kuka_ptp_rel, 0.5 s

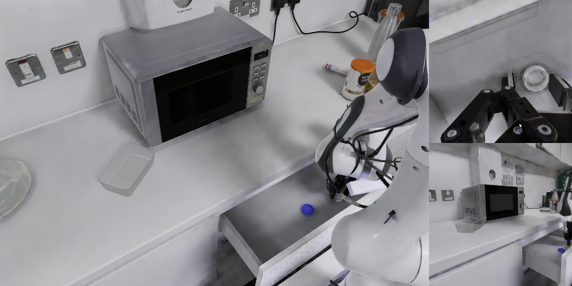R joints -42 18 0 -155 5 173 -29, 279 -272 -175, 0 0 -100, 33 94 -1, 47. Camera -54 444 741, 59 -38 -71, -53 -85 0

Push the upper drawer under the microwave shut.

PTP_REL {A1 1.89, A2 -22.32, A3 -3.85, A4 -2.27, A5 -4.84, A6 -20.03, A7 3.07}
GRIP(47.1)
